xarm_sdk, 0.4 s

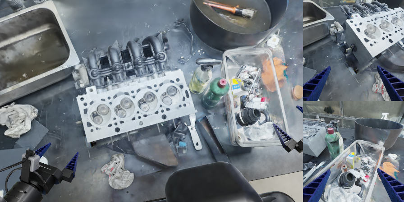R 252 -413 218, 89 37 -26, 40 -92 4, 103. L 295 337 198, 73 -48 -48, -49 -86 12, 103. Camera 140 71 1034, 30 -6 -95, -20 -98 0
right.set_servo_cartesian([252.2, -413.1, 218.1, 171.1, -75.0, 31.9])
right.set_gripper_position(850)
left.set_servo_cartesian([294.9, 337.4, 198.2, 165.7, -60.4, -17.0])
left.set_gripper_position(850)

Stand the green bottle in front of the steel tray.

left.set_servo_cartesian([336.2, 235.1, 224.4, 156.5, -65.7, -19.2])
